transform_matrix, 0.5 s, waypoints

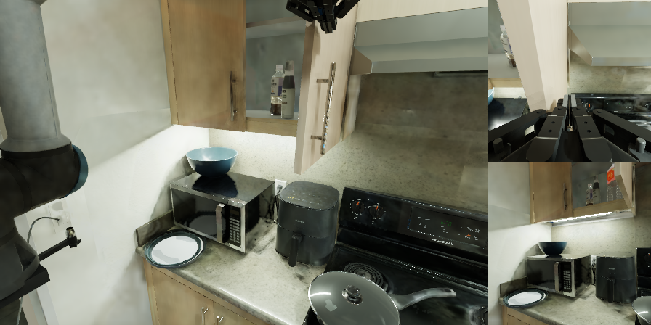R 460 -477 900, 91 1 -40, 0 -100 -1, 1. Camera -77 -604 788, 82 48 -30, 51 -86 0
matrix: 0.404 0.002 0.915 0.460 -0.006 -1.000 0.005 -0.477 0.915 -0.008 -0.404 0.900; gripper: 0.001

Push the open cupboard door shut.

matrix: 0.406 0.003 0.914 0.481 -0.006 -1.000 0.006 -0.345 0.914 -0.008 -0.406 0.900; gripper: 0.000
